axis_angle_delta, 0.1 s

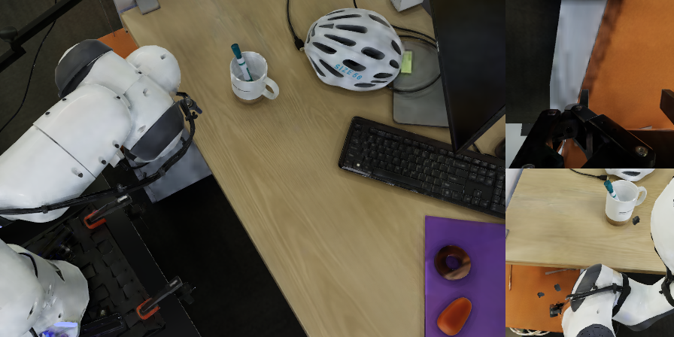R 363 404 -174, 34 23 -91, -16 97 19, 76. Camera 235 -329 1167, 21 30 -93, 82 -57 0

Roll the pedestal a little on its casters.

position: 0.0 0.5 -3.0; gripper: 5.8
